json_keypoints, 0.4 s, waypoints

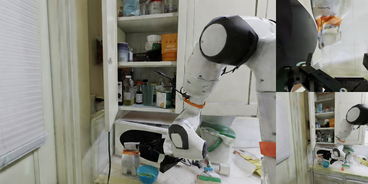R 596 -16 194, 93 26 -25, -24 97 8, 88. Camera -64 418 568, 85 -52 -11, -52 -85 1
{"arm": {"points": [484.1, -46.2, 224.8, 609.2, -67.8, 190.0, 583.0, 36.6, 198.7]}}

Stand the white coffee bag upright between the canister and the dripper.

{"arm": {"points": [542.3, -30.2, 195.4, 667.5, -50.0, 159.9, 639.9, 54.0, 168.8]}}
